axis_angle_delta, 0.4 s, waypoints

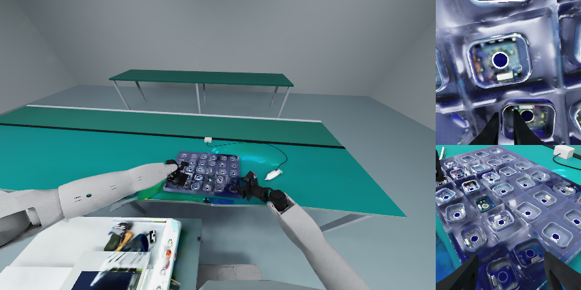R 490 -55 100, 61 68 -40, 74 -67 -1, 59. L 528 273 30, 17 -5 -98, -29 -96 0, 13. Base. Camera 158 59 716, 72 0 -70, 0 -100 0

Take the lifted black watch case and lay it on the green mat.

right rotation: -0.23 -0.66 -0.72 0.1; gripper: 6.1
left position: 0.2 0.2 0.0; rotation: -0.92 -0.09 -0.37 0.7; gripper: 0.0
base: 0.0 0.0 0.0
